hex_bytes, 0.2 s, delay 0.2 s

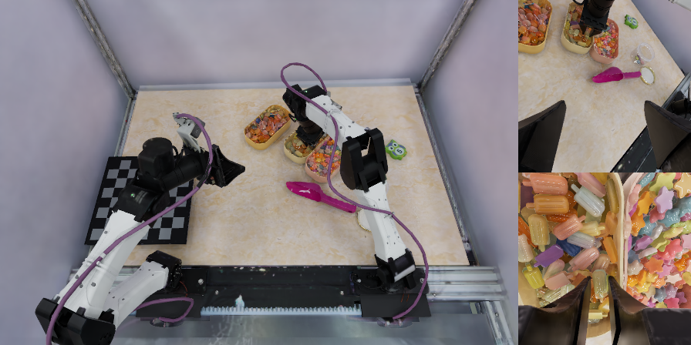R 148 909 620, 35 91 22, 69 -9 -72, 19. L -102 679 412, 73 29 62, 67 -47 -57, 86. Camera 953, -3 87 49, 100 4 0

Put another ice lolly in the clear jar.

8007FC7FC800800800CA3800800800800800800000
